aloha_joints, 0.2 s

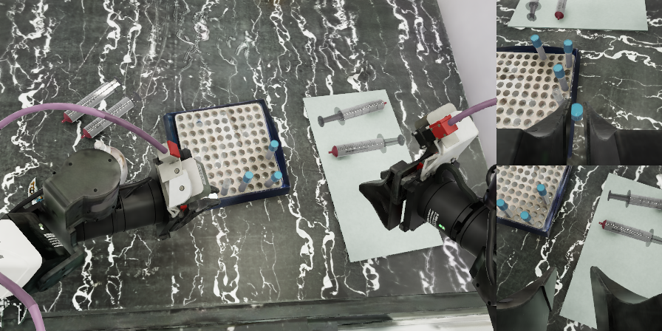R joints -3 46 33 -23 -30 -19, 257 -242 167, 73 46 -50, 53 -85 -1, 37. L joints -44 89 26 49 25 10, 239 -18 111, 35 -91 -22, -94 -34 -7, 14. Camera 23 15 703, 41 -13 -90, 1 -99 14
[-0.774, 1.554, 0.451, 0.860, 0.428, 0.174, 0.15, -0.048, 0.797, 0.584, -0.405, -0.528, -0.327, 0.40]

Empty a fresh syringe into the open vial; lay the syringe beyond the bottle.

[-0.751, 1.668, 0.545, 0.914, 0.462, 0.161, 0.00, -0.048, 0.797, 0.584, -0.405, -0.528, -0.325, 0.40]
